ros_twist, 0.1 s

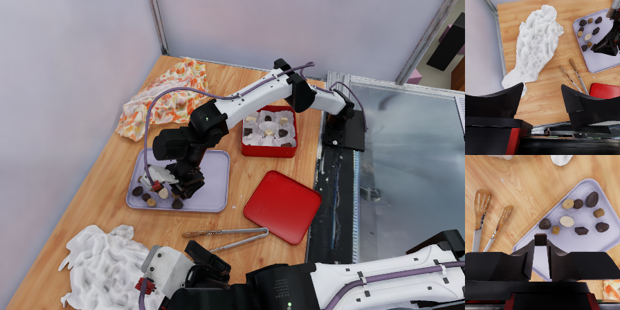R 417 105 78, 30 46 -84, 84 -54 0, 26. L 301 368 232, 75 -12 -64, -16 -99 0, 86. Camera 192 428 817, 14 -54 -83, -97 -24 -1

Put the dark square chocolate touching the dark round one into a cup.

right_twist: {linear: {x: -0.110, y: -0.146, z: 0.032}, angular: {x: -0.09, y: 0.00, z: 0.51}}
right_gripper: {position: 0.020}
left_twist: {linear: {x: 0.000, y: 0.000, z: 0.000}, angular: {x: 0.00, y: 0.00, z: 0.00}}
left_gripper: {position: 0.086}
